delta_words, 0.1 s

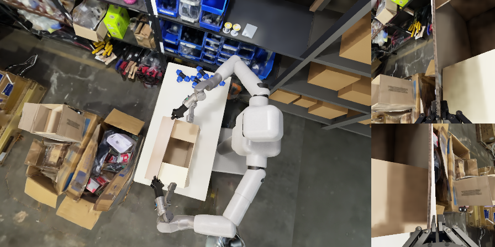R -82 1198 315, -68 55 -47, -69 -71 17, 3. L -183 1201 -63, -30 48 83, 69 71 -17, 3. Camera 1588, 0 97 23, 100 0 0

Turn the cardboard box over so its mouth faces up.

R left 1 down 16 near 4 tipaway 1 cw 1 tipleft 1 close 3 L left 1 down 16 near 5 tipleft 1 close 3
